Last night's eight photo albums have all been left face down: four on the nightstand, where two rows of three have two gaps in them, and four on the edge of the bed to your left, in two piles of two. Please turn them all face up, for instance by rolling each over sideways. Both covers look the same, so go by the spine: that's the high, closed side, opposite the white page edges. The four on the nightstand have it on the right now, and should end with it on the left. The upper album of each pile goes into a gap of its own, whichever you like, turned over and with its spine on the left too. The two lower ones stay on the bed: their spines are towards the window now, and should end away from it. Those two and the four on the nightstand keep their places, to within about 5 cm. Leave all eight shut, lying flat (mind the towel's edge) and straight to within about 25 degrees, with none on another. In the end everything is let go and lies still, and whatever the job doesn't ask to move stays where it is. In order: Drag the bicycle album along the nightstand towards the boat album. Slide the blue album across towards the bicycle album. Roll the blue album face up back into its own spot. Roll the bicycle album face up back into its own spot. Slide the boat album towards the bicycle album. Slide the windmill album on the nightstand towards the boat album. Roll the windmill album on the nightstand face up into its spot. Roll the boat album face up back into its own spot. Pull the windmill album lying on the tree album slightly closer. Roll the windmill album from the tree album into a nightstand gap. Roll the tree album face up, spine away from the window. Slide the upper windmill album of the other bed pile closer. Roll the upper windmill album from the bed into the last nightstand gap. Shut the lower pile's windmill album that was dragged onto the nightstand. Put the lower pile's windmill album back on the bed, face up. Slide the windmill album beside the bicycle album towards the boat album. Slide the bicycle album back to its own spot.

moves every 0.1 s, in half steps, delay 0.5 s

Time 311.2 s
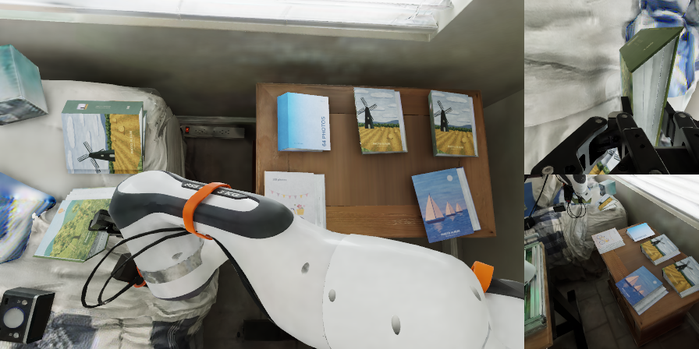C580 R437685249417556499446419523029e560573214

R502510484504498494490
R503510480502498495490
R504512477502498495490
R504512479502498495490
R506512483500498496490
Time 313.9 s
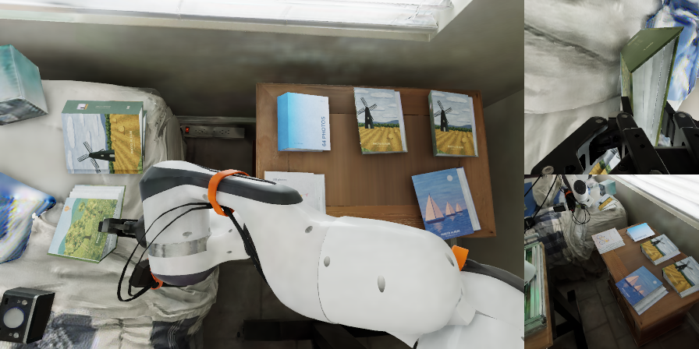C580 R437692248417555503445417511029e560580217

R531570503
R527578502500500506500
R516572502501500508500
R507566501502500510500
R508546503502500510500
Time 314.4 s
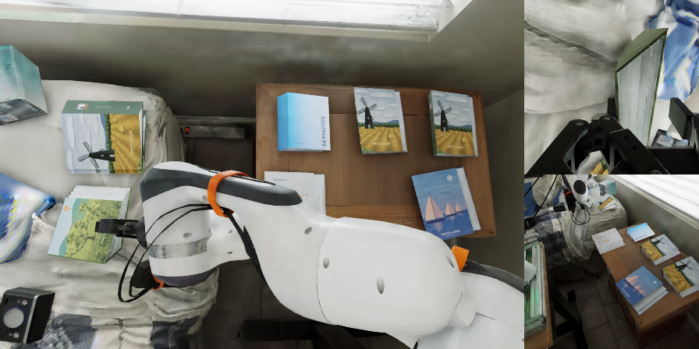C580 R439694247418557502444418511054e560580217

R511530506502502510500e511524511
R520514512504502509500e519508510
R529502508504502509500
R538478504504502509500
R544454502504502509500
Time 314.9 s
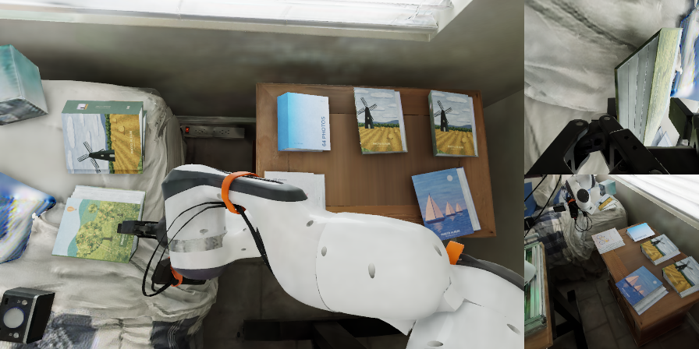C580 R446706246419558501442419511054e561584219

R532454500504502509500
R516460498503500507500
R501474493503500507500
R492484490503500507500
R490492491501500508500
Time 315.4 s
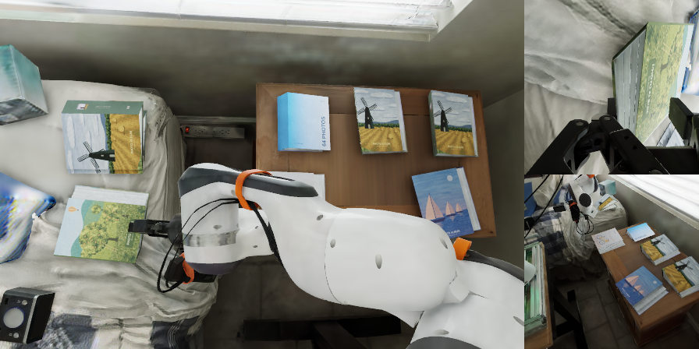C580 R451707248418558502443419512054e564583219

R490494496503500507500
R491494499502500506500
R495496504
R498498505
hold
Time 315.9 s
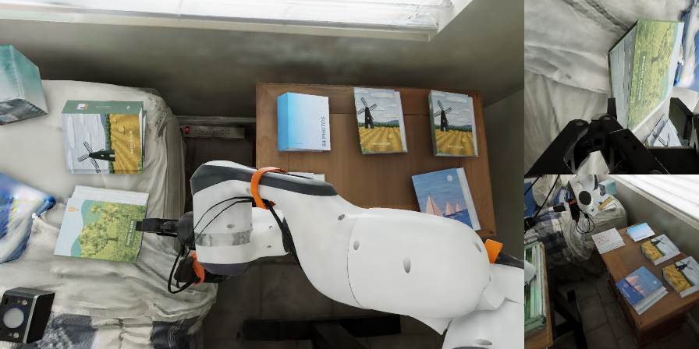C580 R454703247418557502444418512054e567579219

hold
hold
R497504497
R497504497
R497506499
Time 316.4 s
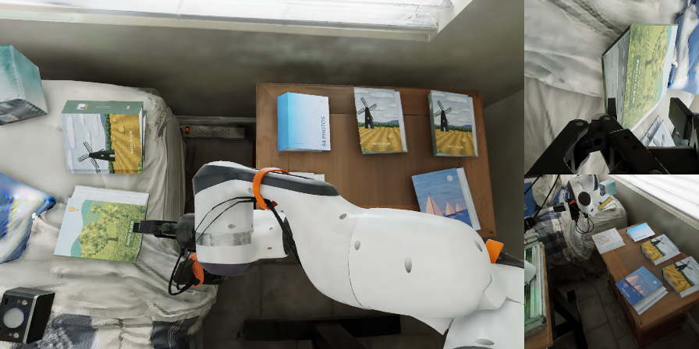C580 R454702247417555503445417511054e567579219

R500506500
R500504500
hold
hold
R500500504
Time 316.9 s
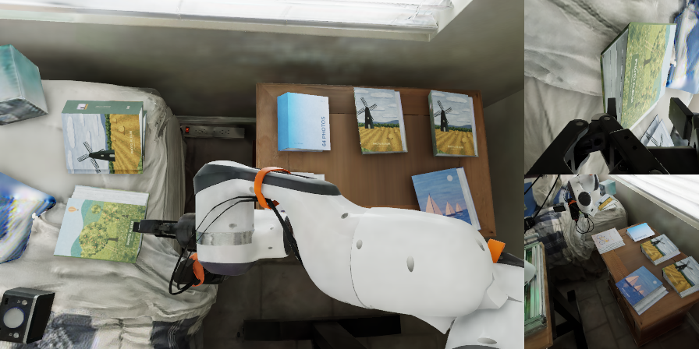C580 R454702247416555502446417511054e568579219

R500500504
R511502549522498500493
R523502594542496498493
R520498647577484499494
R511494679602472502500
R495486692604462502500
R478480692597456500500e442546495
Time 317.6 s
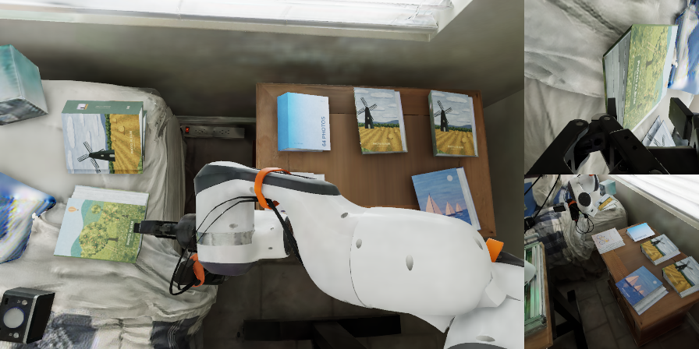C580 R454702248416555503446417509052e568580220

R468486668544478497500e435556494
R463494644497500499500
R459512607465520499500
R460526583452532500500
R471530550464526497500
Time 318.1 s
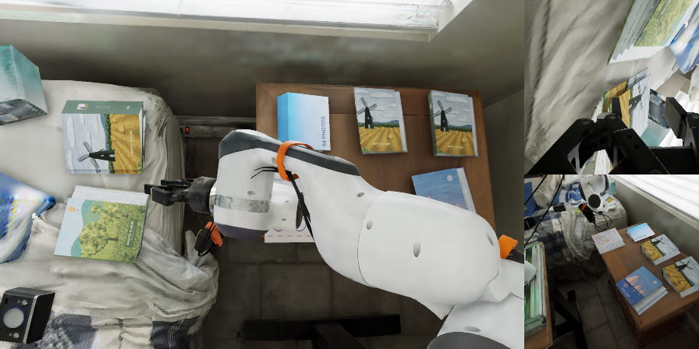C580 R458699279413546519451425456046e566582220

R480528530478516494500
R488520518489508494500
R494512513493504494500
R498508512495502493500
R497506510497502493500
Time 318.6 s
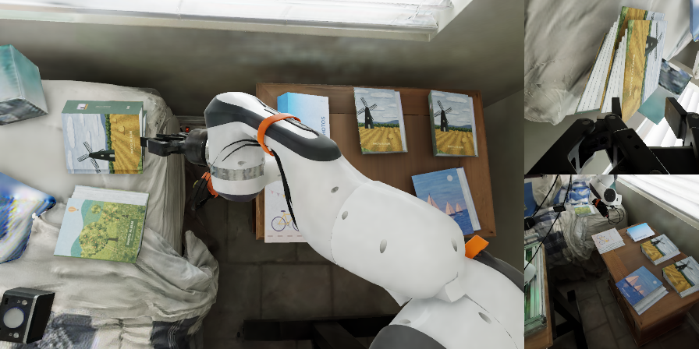C580 R454698299414547521449420468046e559590220

R496504506498502494500
R494504500
R495504498
R499504498
R503502501
